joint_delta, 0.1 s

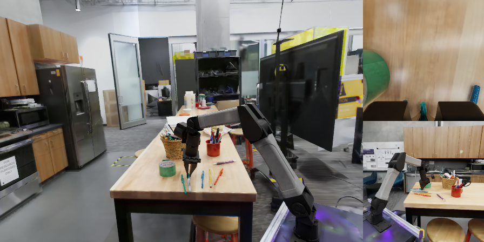R joints -1 123 109 -61 4 49, 455 15 14, 26 -7 -96, -75 -64 -16, 6. Camera -58 659 425, 63 -75 -19, -77 -64 -4

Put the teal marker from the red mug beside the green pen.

R499497500494495497495
